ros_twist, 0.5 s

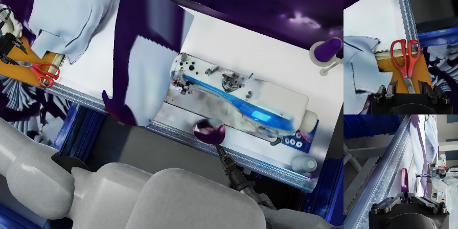R 261 -102 45, 62 69 -36, 24 27 93, 8. L 287 658 103, -4 -20 -98, -98 18 0, 47. Camera 110 12 1340, 15 6 -99, 37 -93 0

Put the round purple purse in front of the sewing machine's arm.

right_twist: {linear: {x: 0.003, y: 0.012, z: -0.026}, angular: {x: 0.01, y: 0.00, z: 0.00}}
right_gripper: {position: 0.000}
left_twist: {linear: {x: 0.000, y: 0.000, z: 0.000}, angular: {x: 0.00, y: 0.00, z: 0.00}}
left_gripper: {position: 0.048}
